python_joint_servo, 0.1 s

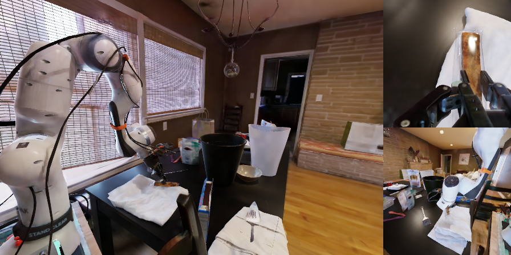R joints -11 15 23 -144 -79 147 -48, 466 50 66, 31 -39 -87, -75 -66 3, 22. Camera 1 -601 537, 70 68 -21, 70 -71 2
arm.servo_j([-0.201, 0.259, 0.405, -2.515, -1.387, 2.574, -0.838])
arm.gripper.move(0.022)

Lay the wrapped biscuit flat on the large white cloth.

arm.servo_j([-0.194, 0.197, 0.406, -2.596, -1.459, 2.585, -0.738])
arm.gripper.move(0.000)
